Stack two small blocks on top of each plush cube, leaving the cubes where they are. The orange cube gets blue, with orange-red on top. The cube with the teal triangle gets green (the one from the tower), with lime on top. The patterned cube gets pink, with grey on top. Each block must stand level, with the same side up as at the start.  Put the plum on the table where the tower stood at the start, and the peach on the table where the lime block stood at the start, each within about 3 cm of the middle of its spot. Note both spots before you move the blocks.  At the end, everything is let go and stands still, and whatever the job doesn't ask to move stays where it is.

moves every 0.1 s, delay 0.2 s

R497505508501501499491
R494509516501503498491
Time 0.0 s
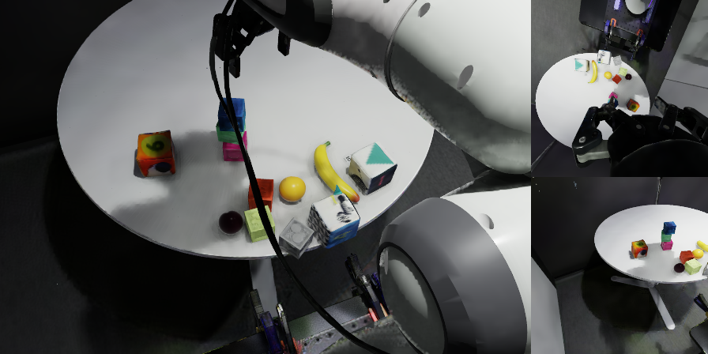C557 R501641392496600491420492441088e548573287

R489525531502508498494
R485539543502513497500
R482550551502518496500
R481556554501522496500
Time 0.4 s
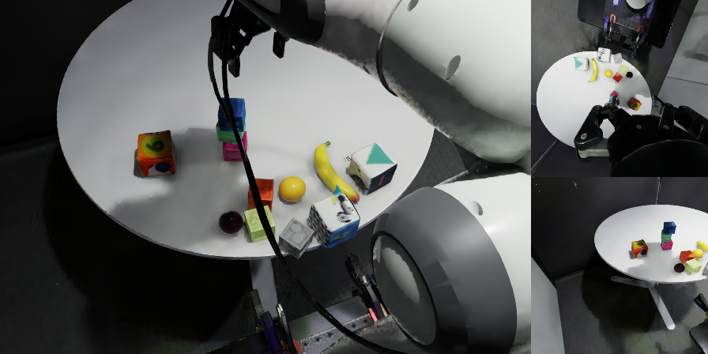C557 R499645396496600493418493444079e547573290

R482556554502525495500
R483554554502526495500
R484553553503527495500
R484553552503527496500
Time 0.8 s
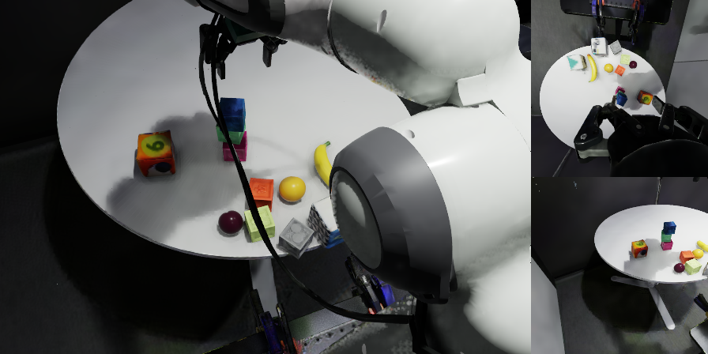C557 R494662410497600495408495462080e541575303

R485557550503526496500
R486561548503525497500
R487562542502520497500
R488562537501516498500
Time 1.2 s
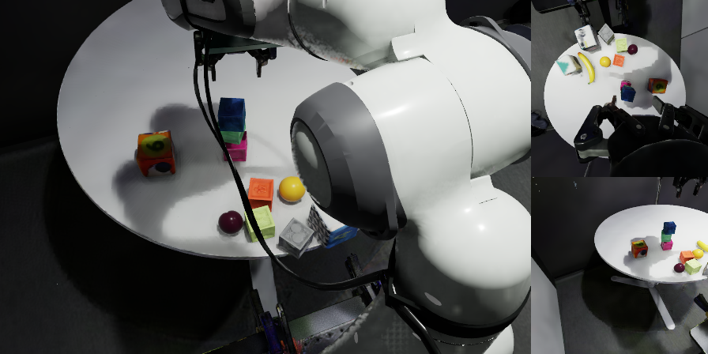C557 R489679423498600498401498488080e535580317

R491557529501510498500
R493553523501506498500
R495540516501503498500
R497528512
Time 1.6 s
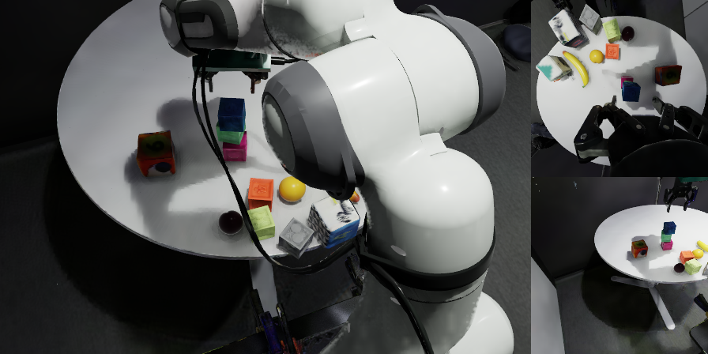C557 R486699431499600499400499503080e529586329

R498514509
R499503507
R499498506
R499496506
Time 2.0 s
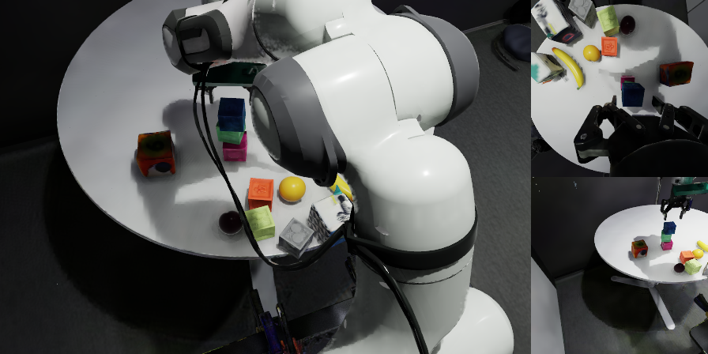C557 R486709433499600499400499504080e527590334

R499497505
R500498504
R500499503
R501500502
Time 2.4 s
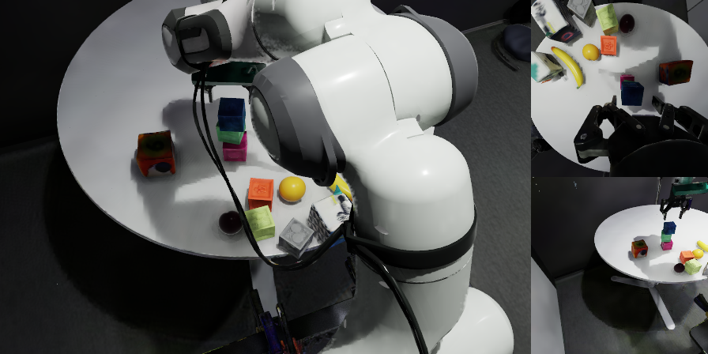C557 R485708434499600499400499504080e527590334

hold
hold
hold
hold
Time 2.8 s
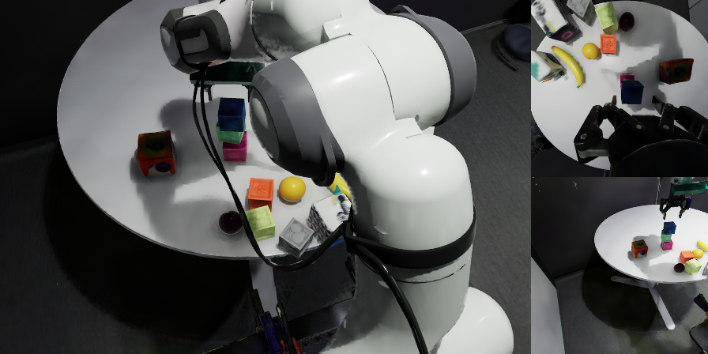C557 R485708435500600500400500505080e527591334

hold
hold
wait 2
R500509503
R500520506500501501500
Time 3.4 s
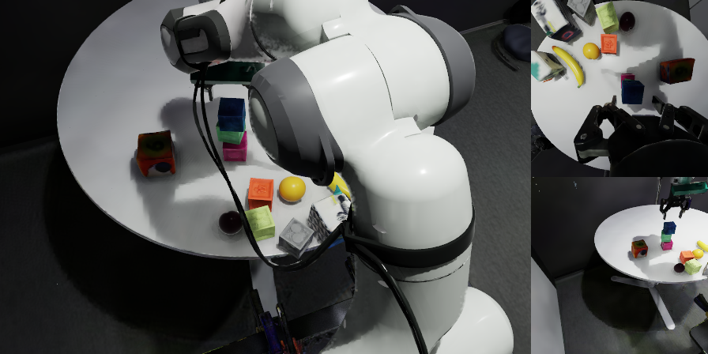C557 R485708435501600500400501505080e526591335

R499531506
R498538507
R497537506
R497533506
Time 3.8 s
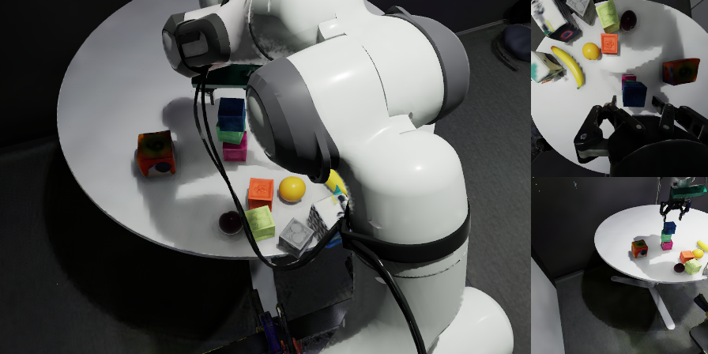C557 R486713435501600499400501505080e526593337

R497520505501501502493
R497510505502501502493
R497502505502501502489
R497499504502501502494
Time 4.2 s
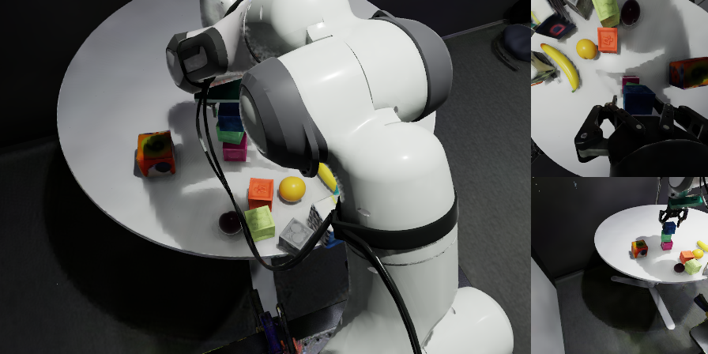C557 R486722435502600498400502505075e524596340

R497499503502501502489
R498500502502501502494
R498500501501500502460
R499501499500500501460
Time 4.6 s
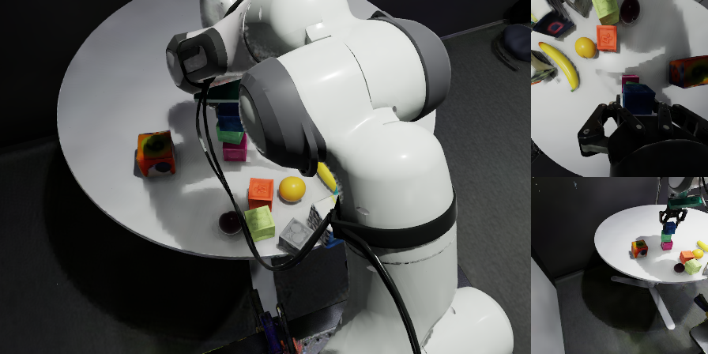C557 R486723436502600499400502505063e524597341

R500501497500500501460
R500501497500500501460
R500490496499500501460
R500480495499500501460
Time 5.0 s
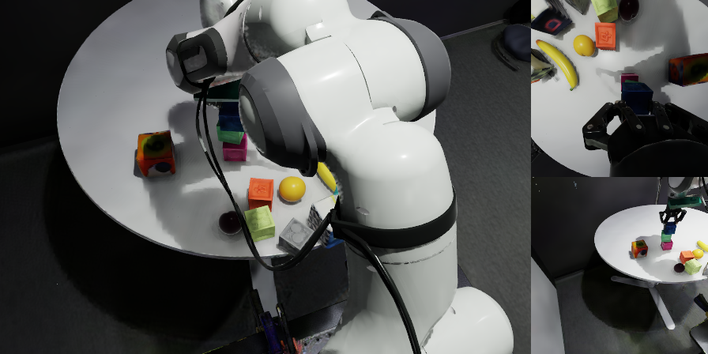C557 R485722437501600500400501506046e524597341

R483474491499499501460
R467471487499497500490
R444474481499494500490
R426479477499491500490
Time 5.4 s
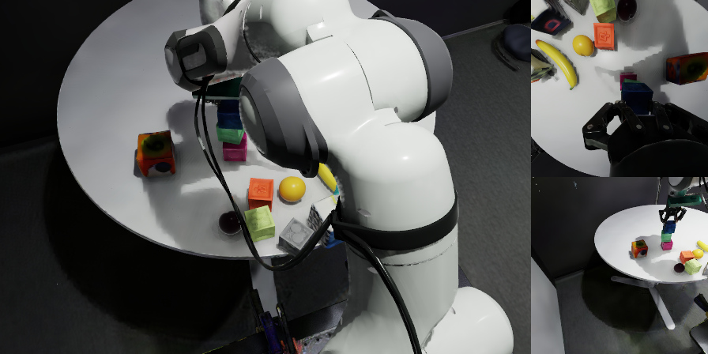C557 R484720437500600501400500505046e523596340

R418486477498489499490
R417492479498488498490
R427504486499490498490
R436515492500492497490
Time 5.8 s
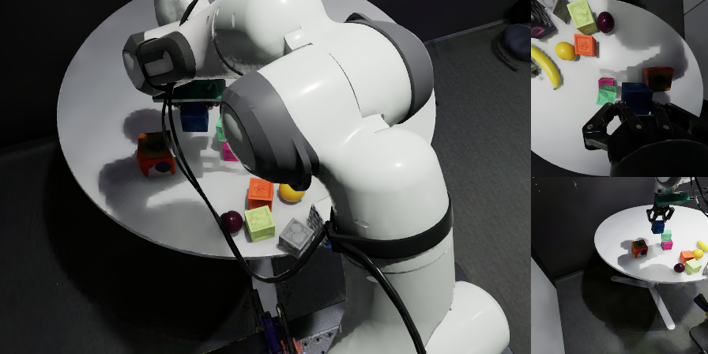C557 R462714429498600501400498496046e518596337

R456529499500494497490
R471537503500497497490
R485534508500498497490
R493529511
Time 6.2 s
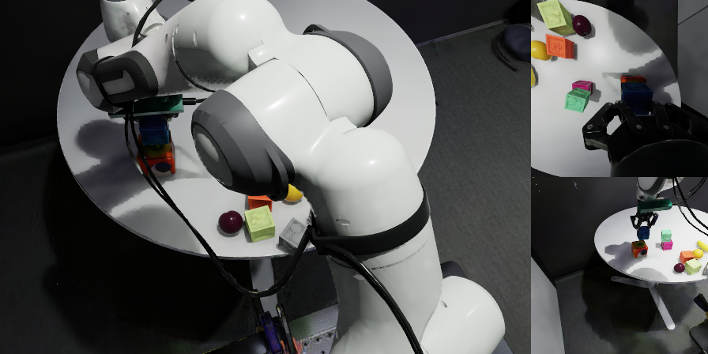C557 R443719423498600500401498488046e511601338

R496516511
R496505510
R497498509
R498495508
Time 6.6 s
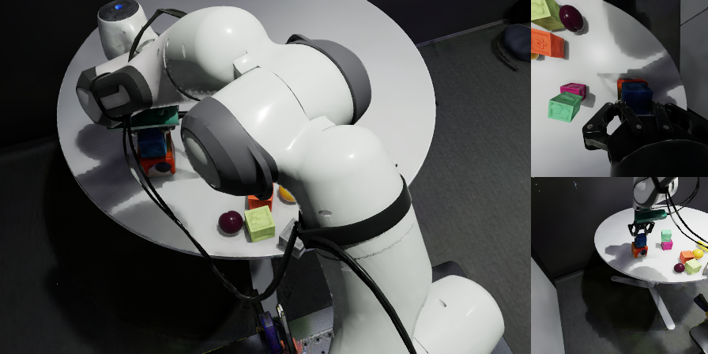C557 R441728423499600498401499488046e507607341

R499496507
R499497506
R499498504
R499499502
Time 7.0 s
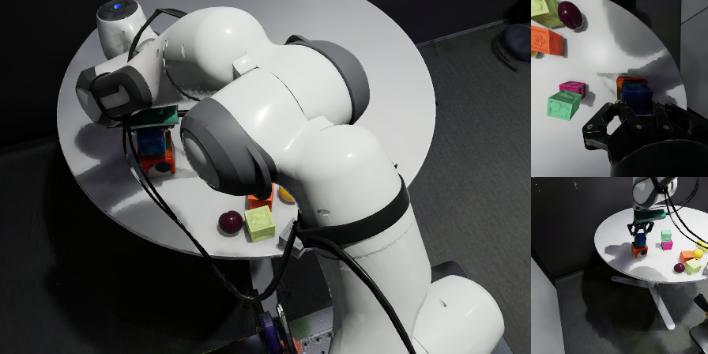C557 R440728424499600500401499487046e507607341

hold
hold
hold
hold
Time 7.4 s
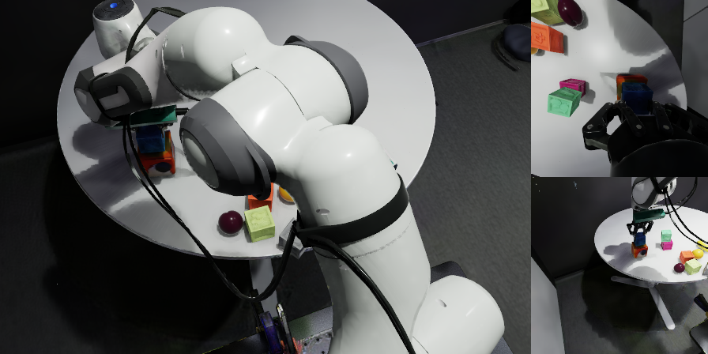C557 R440727425500600501401500487046e507608341

hold
hold
hold
hold
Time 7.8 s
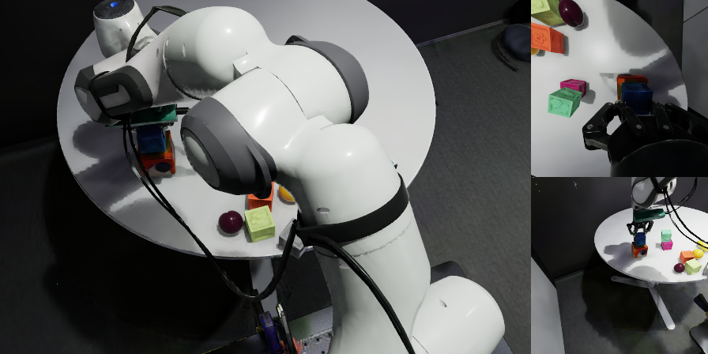C557 R440727425500600500401500487046e507608342

R499505502
R498510504
R498510504500500500514
R499508504500500500511
R499505504500500500535
R499502503500500500529
R499490502500500500521
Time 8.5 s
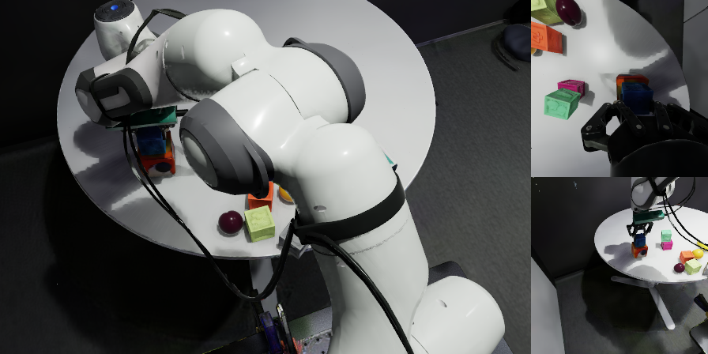C557 R440730426500600499401500487055e507609343

R500479501500500500512
R507467502
R514458502500502500500
R533461505500505500500
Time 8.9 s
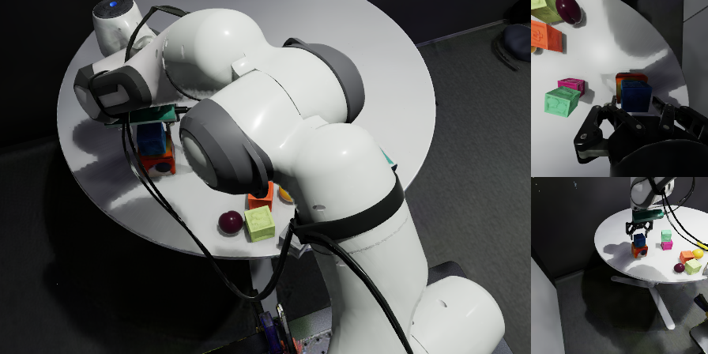C557 R439728427500600500401500487081e507609343

R549468507500509500500
R567483508500514500500
R579496508499518500500
R581505506499519501500
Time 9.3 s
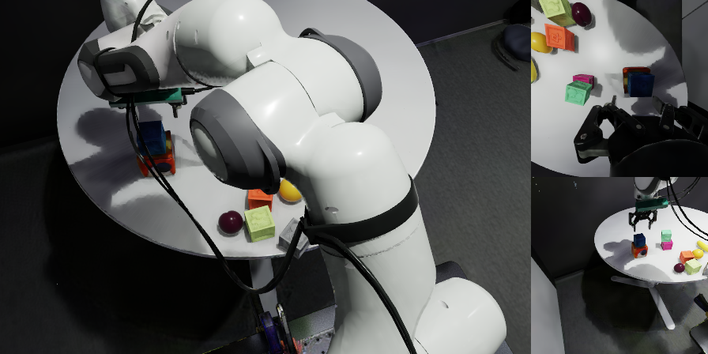C557 R447718432501600500400501493080e511605342

R578509506500520502500
R567511504501516503500
R556511502501513503500
R538510498501509503500
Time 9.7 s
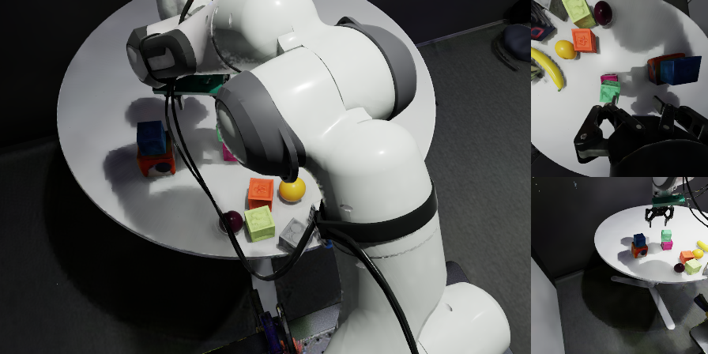C557 R471720438503600499401503510080e518601343

R524509495501505503500
R511505493501503503500
R504501493502502503500
R502499494502501503500
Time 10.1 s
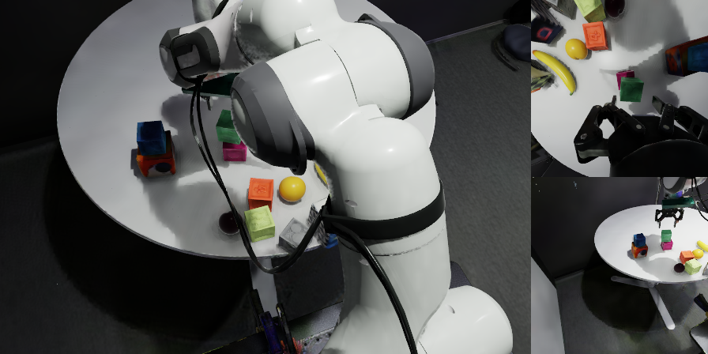C557 R483724440503600498402503519080e521601344

R501497494502501503500
R501497494501501503500
R501496494501501503500
R502496494
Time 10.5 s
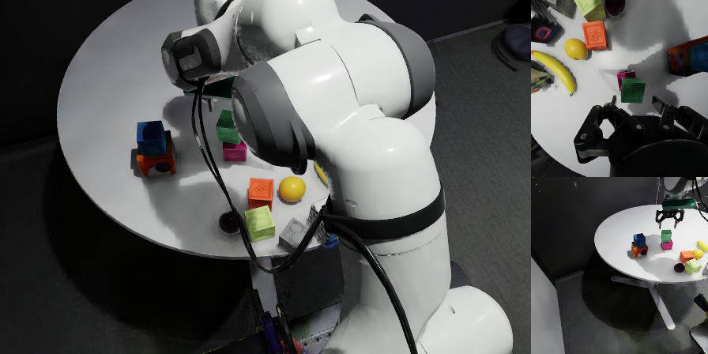C557 R484725440502600499402502519080e522601344

R503496495
R502497496
R500499497
hold
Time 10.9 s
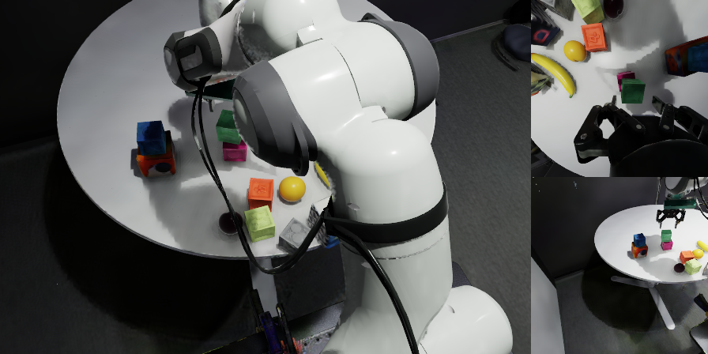C557 R484724439500600500402500520080e522599342

hold
R500502502
R500501502
R500501503
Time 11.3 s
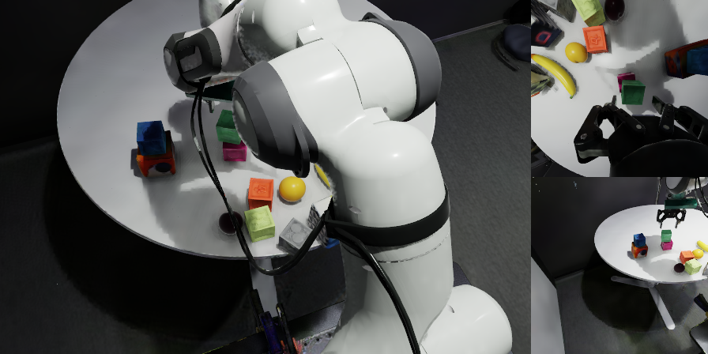C557 R484724438500600500402500520080e522598342

R500501502
R499501502
R499501502
R499501502
R499501502
R499501502
R499501502
R499501502
R499501502
R499501502
R499502502
R500502501
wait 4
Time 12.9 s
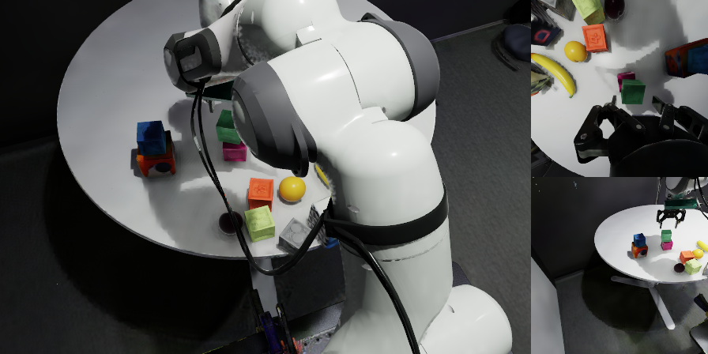C557 R484724438500600500402500520080e522599342

hold
R500508501500501500500
R499516503500503500500
R499526503
R499532504
R499531503
R499528503
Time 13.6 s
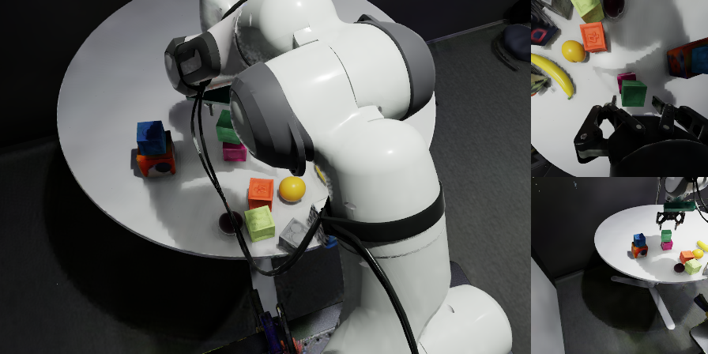C557 R484728438500600499402500520080e521601343

R499517503501502500492
R498508503501502500492
R498502502501502500488
R498499502501502500494
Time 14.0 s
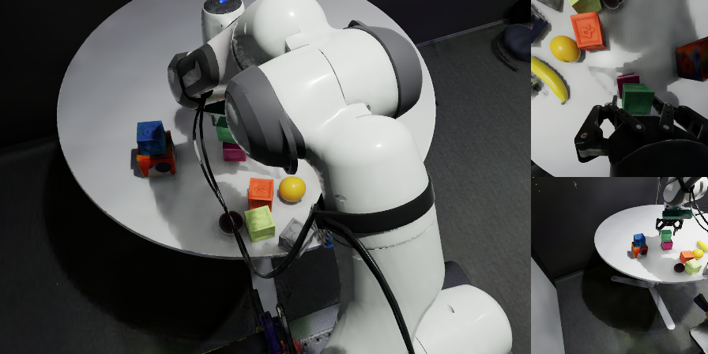C557 R484736438500600499402501521075e520605346

R499499501501502500489
R499499500501502500494
R499499499500502500460
R500500499500501500460
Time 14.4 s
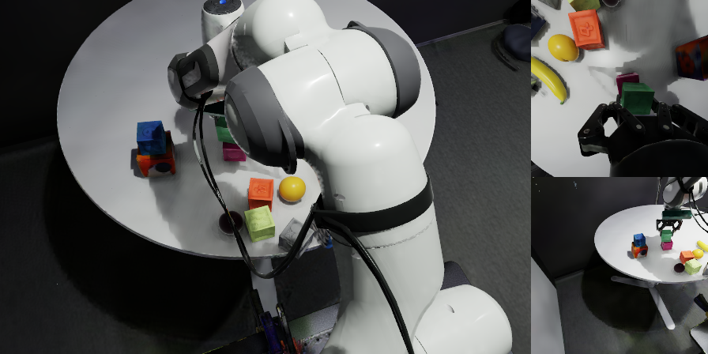C557 R484737439500600499402500521062e519605347

R500500498500500500460
R500500497500500500460
R501487497500500500460
R501474496500500500460
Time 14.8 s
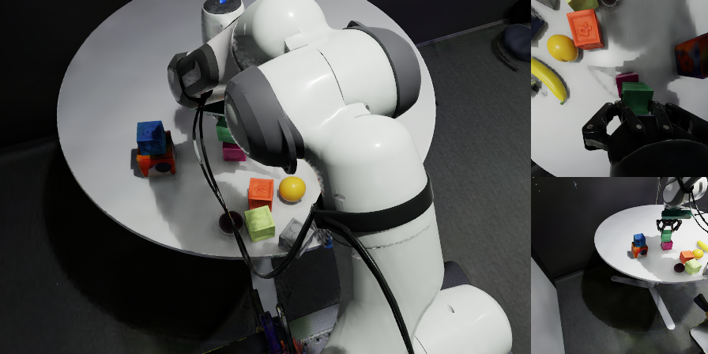C557 R484736439500600500402500522047e519605347

R512461493500498500460
R523451489499496500490
R548454480498490499490
R568461473498484499490
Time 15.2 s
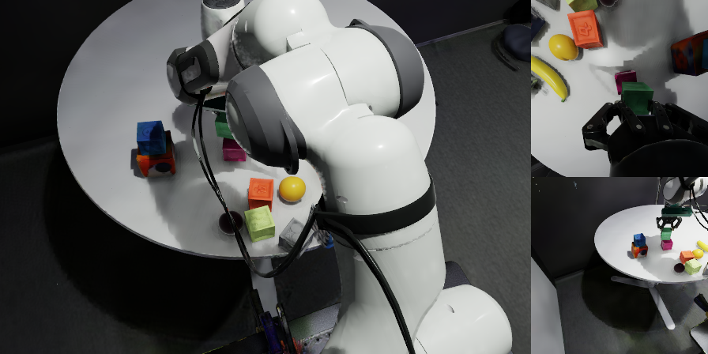C557 R484732440499600501403499522047e521603345

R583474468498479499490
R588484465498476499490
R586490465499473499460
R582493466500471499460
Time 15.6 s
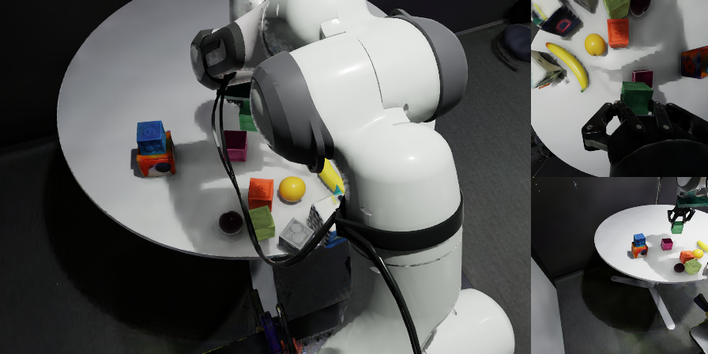C557 R500723437499600500400499510046e528595340

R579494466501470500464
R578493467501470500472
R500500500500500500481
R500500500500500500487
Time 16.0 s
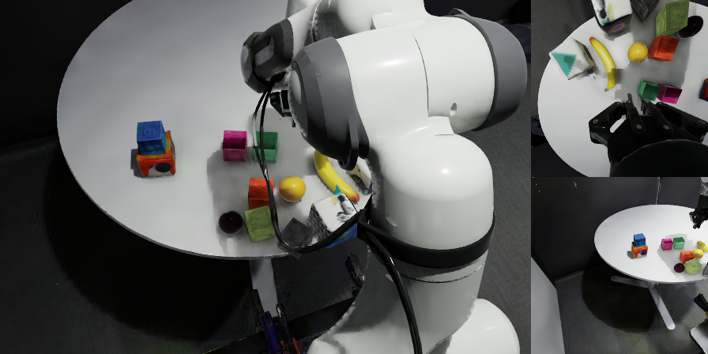C557 R525723430500600499401499484016e537589335

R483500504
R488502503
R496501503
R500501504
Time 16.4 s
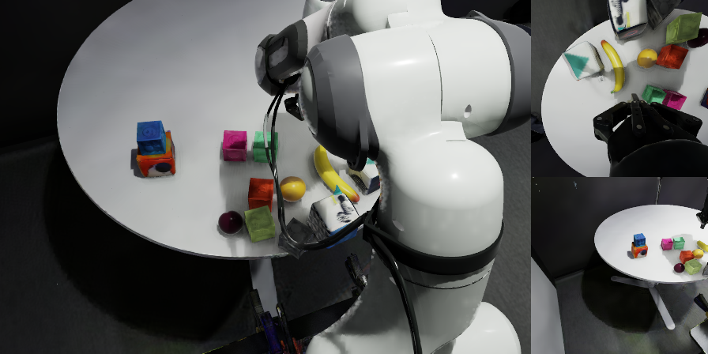C557 R529722429499600499402499481000e539588334

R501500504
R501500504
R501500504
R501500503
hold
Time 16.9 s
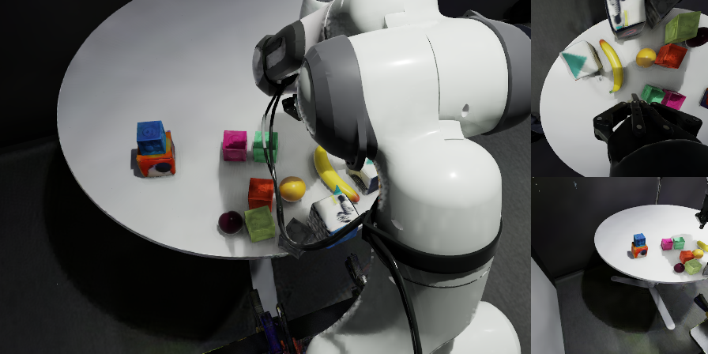C557 R528723429500600499402499481000e539588334

hold
hold
hold
hold
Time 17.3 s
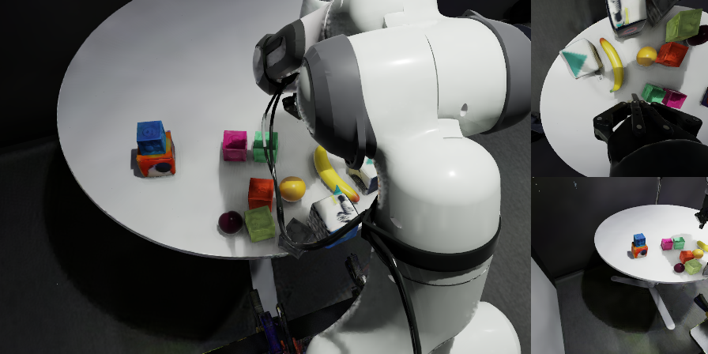C557 R528723430500600499402499482000e539588335

hold
R494500500500495500540
R488501501500490500540
R480502502500479499540
R475504504500469499540
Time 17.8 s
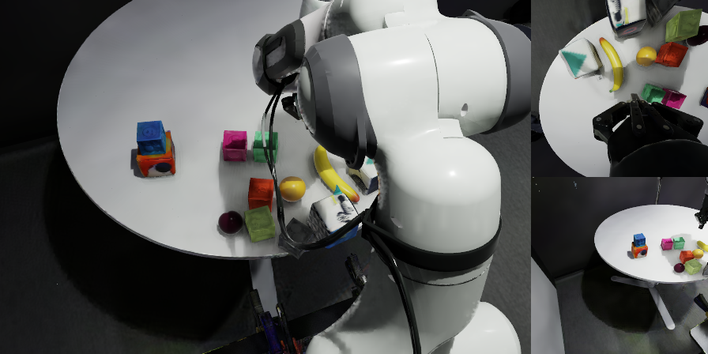C557 R527723430499600499402499480007e539588335

R474505505500462499540
R475506506500458499540
R477506506500456499540
R479506506500454499533
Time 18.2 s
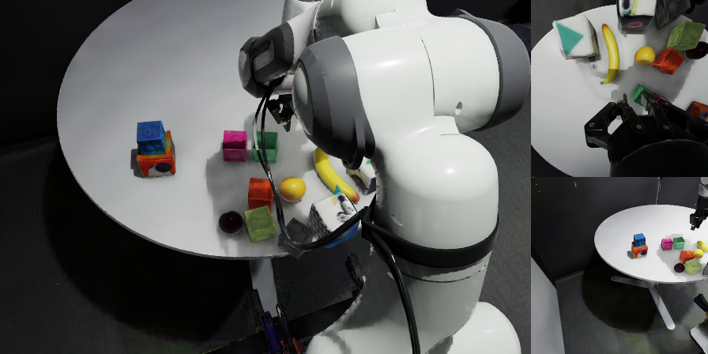C557 R519724430499600499412499452041e537589336

R479508505500454499525
R478510505500454499516
R480514505500458499507
R481518505500461499500
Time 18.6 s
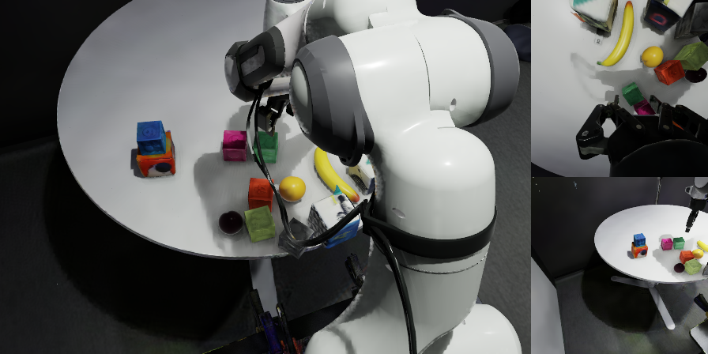C557 R511725432499600500442500419075e537591338

R485523505500470499500
R487528506500477500500
R491528506501486500500
R495527507501492500500
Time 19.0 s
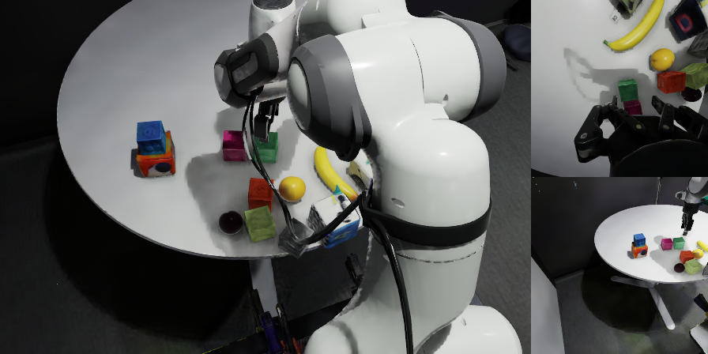C557 R505730432500600499474499403079e536594342

R498518506501495500500
R499510506502497500500
R499503505502497500500
R500500504502498499500
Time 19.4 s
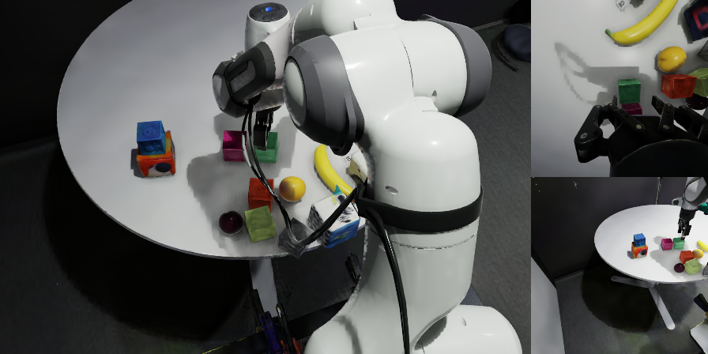C557 R504737432500600498481498402079e535598346

R500500503502498499500
R500500502
hold
hold
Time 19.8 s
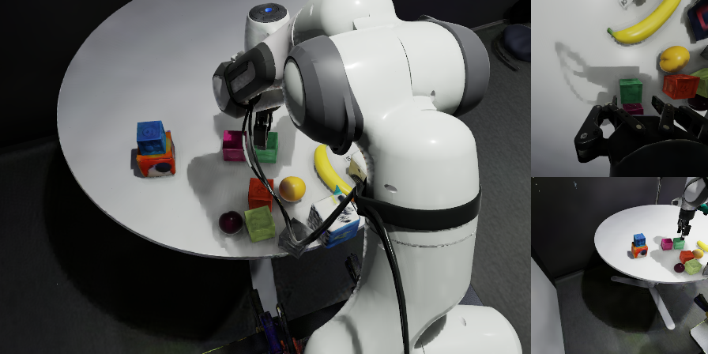C557 R504737433500600499482499402079e535599347

hold
hold
hold
hold
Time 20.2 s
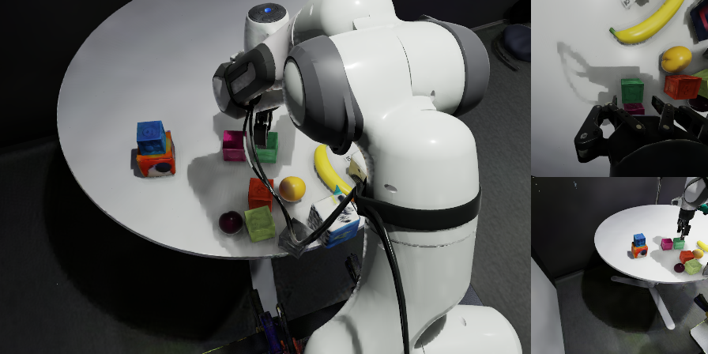C557 R503737434500600500483500401079e535599347

hold
R502500499
R502500499
R502500500
